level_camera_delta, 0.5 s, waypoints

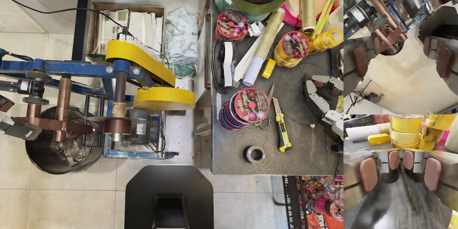R 497 813 228, -56 38 73, 79 0 61, 17. L -407 678 78, 3 100 -8, 73 -8 -67, 102. Camera 838, 2 99 13, 100 -2 0

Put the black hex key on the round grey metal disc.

R499501500501500503501 L503500500
